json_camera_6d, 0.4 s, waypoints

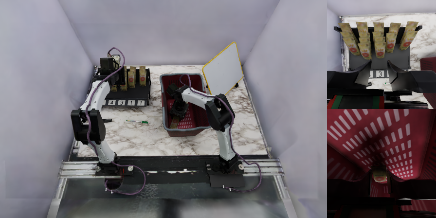R 85 56 1052, 1 45 89, 92 33 -18, 43. L -265 -175 984, 4 -34 94, 100 2 -3, 52. Camera 957, 0 -50 -87
{"right": {"position": [0.085, 0.056, 1.052], "rotation": [0.380, -0.827, 0.414, 0.925, 0.335, -0.180], "gripper": 0.043}, "left": {"position": [-0.265, -0.175, 0.984], "rotation": [0.006, -0.940, -0.342, 0.999, 0.019, -0.034], "gripper": 0.052}}

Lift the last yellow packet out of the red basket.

{"right": {"position": [0.086, 0.058, 1.053], "rotation": [0.377, -0.830, 0.411, 0.926, 0.334, -0.175], "gripper": 0.030}, "left": {"position": [-0.265, -0.175, 0.984], "rotation": [0.011, -0.940, -0.340, 0.999, 0.023, -0.032], "gripper": 0.052}}
